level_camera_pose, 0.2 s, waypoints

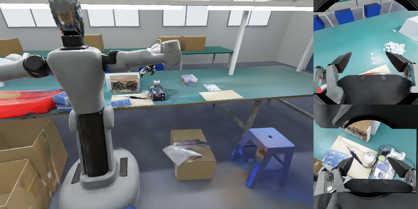R -93 426 1252, -32 81 49, 84 0 54, 98. L -983 428 1343, 18 59 79, 97 2 -23, 98. Camera 635, 0 49 87, 100 0 0
R477606563468581549584500554098 L254607586518559579597502477098

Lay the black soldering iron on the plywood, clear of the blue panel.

done
